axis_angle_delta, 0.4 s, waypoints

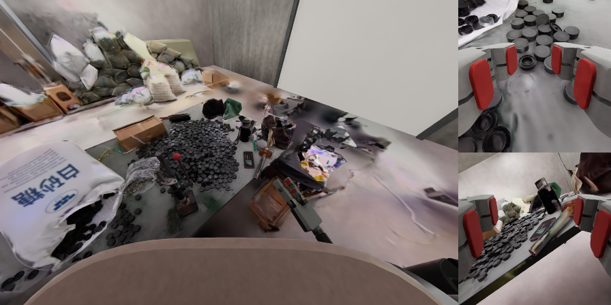R 456 -307 132, 92 39 10, 38 -76 -53, 106. L 91 586 52, 83 18 -54, 19 -98 -3, 53. Base. Camera 76 1 823, 66 1 -75, 0 -100 -1

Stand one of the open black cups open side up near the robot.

left position: 1.5 1.0 0.1; rotation: -0.70 0.71 0.05 0.6; gripper: 5.2
base: 0.0 0.0 0.0
